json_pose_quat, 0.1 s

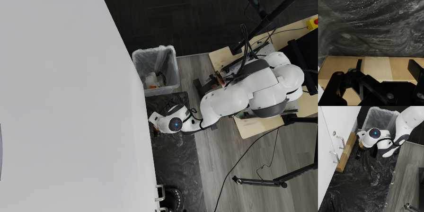R 707 5 294, 38 -9 -92, 22 98 0, 88. Camera 647 -19 1367, -3 -8 -100, -94 35 0
{"arm": {"position": [0.707, 0.005, 0.294], "rotation": [0.195, 0.109, 0.974, -0.024], "gripper": 0.088}}

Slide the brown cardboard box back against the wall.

{"done": true}
